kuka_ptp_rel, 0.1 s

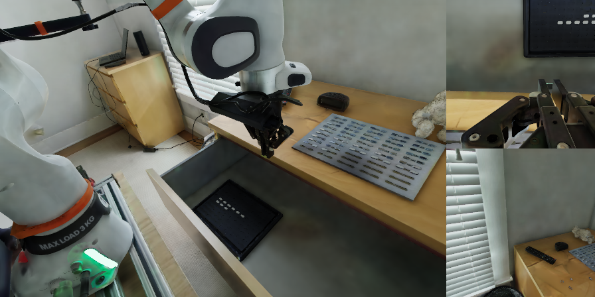R joints -23 2 10 -152 -3 156 -16, 420 -99 58, 3 -2 -100, -8 100 -2, 12. Camera 121 -403 407, 40 69 -60, 79 -60 -16

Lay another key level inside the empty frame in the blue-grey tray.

PTP_REL {A1 -0.13, A2 0.94, A3 -0.04, A4 1.38, A5 -0.38, A6 -0.47, A7 0.42}
GRIP(11.8)
